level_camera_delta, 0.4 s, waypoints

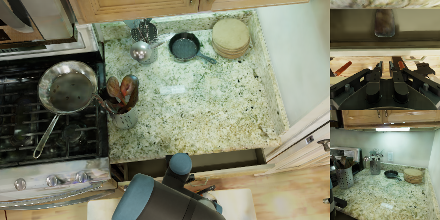R 57 1266 180, 1 100 -9, 99 0 12, 17. Camera 1227, 0 93 38, 100 0 0

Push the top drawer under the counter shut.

R498521518514500501483
